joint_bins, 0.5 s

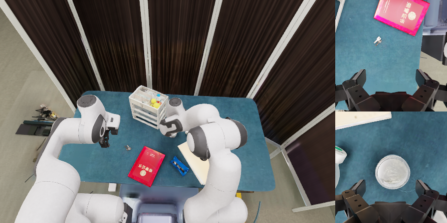R joints 2 26 14 -127 -14 152 143, 532 -90 49, 2 0 -100, -33 94 -1, 85. L joints -1 -41 1 -154 -1 113 46, 332 245 319, 2 -2 -100, -100 2 -2, 85. Camera -92 -38 1229, 54 -1 -84, 1 -100 2

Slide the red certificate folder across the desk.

106 94 133 94 143 130 67 255 128 128 128 128 128 128 128 255
